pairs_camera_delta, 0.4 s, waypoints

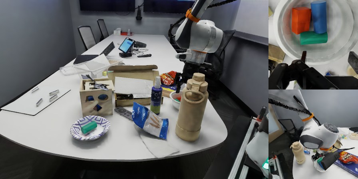R 246 30 791, -18 94 29, 55 35 -76, 76. Camera 448, 2 -90 -43

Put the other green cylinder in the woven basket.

position x=+2 y=-3 z=+22 rotation rx=+1.5 ry=-1.7 rz=+0.0 grip=+1
